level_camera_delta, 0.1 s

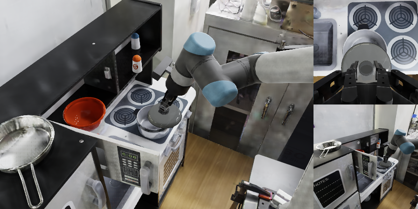R 28 646 658, -30 94 15, 45 0 89, 28. Camera 772, 0 70 72, 100 0 0

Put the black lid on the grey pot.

R480503508500500500472
